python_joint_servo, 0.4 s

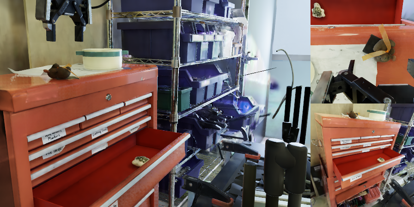R joints 31 23 -19 -89 9 115 4, 663 181 409, 6 2 -100, -10 99 2, 83. Camera 109 651 418, 53 -82 -22, -84 -54 0
arm.servo_j([0.536, 0.405, -0.325, -1.562, 0.149, 2.008, 0.075])
arm.gripper.move(0.083)

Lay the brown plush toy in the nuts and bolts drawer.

arm.servo_j([0.543, 0.501, -0.317, -1.485, 0.163, 1.967, 0.204])
